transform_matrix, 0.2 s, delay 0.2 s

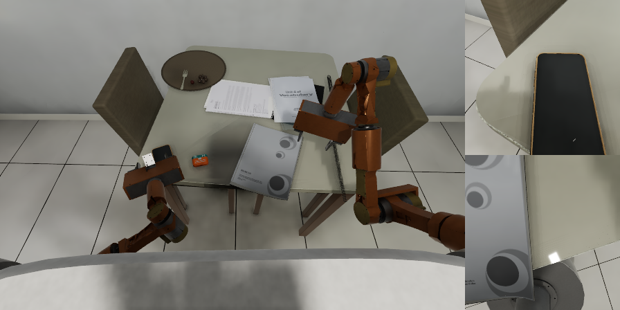R 503 -270 150, 8 -3 -100, -41 -91 0, 83. L 465 261 111, 79 33 -51, 39 -92 0, 84. Base. Head 0 56. Camera 75 3 736, 55 -1 -84, -2 -100 0
right matrix: 0.907 -0.414 0.079 0.503 -0.412 -0.910 -0.034 -0.270 0.086 -0.002 -0.996 0.150; gripper: 0.083
left matrix: 0.465 0.391 0.795 0.465 0.201 -0.921 0.335 0.261 0.862 0.004 -0.507 0.111; gripper: 0.084
base: 0.000 0.000 0.000
head: 0.000 0.977

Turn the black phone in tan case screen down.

right matrix: 0.907 -0.414 0.078 0.503 -0.413 -0.910 -0.034 -0.270 0.085 -0.001 -0.996 0.150
left matrix: 0.458 0.395 0.797 0.466 0.205 -0.919 0.337 0.255 0.865 0.009 -0.501 0.094
